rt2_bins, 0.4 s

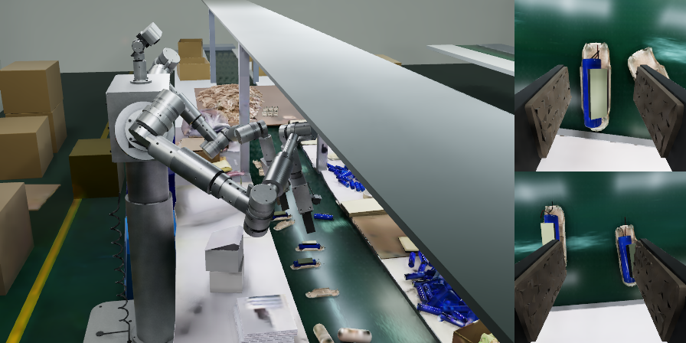R 438 -295 120, 26 -3 -97, -9 -100 0, 43. L 415 6 62, 25 4 -97, 14 -99 0, 43. Camera 70 -1768 842, 13 93 -34, 99 -14 0

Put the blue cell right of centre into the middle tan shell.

0 128 128 128 128 128 128 115 182 117 126 128 131 87 114
